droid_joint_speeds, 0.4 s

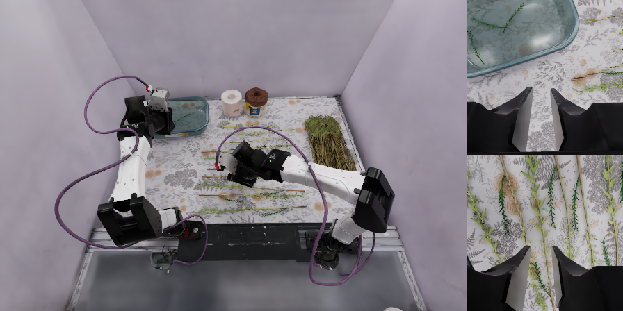R joints 63 96 76 -37 -5 -20, 184 59 124, 18 51 -84, 98 -13 14, 27. L joints 16 71 66 -33 19 14, 347 355 232, 81 -10 -57, -13 -99 -1, 23. Camera -145 41 850, 51 7 -86, 9 -100 -3

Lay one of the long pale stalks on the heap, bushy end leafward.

[0.29, 0.31, 0.00, 0.08, -0.13, -0.01, 0.71, -0.01, 0.00, 0.00, 0.00, -0.01, -0.01, 0.75]
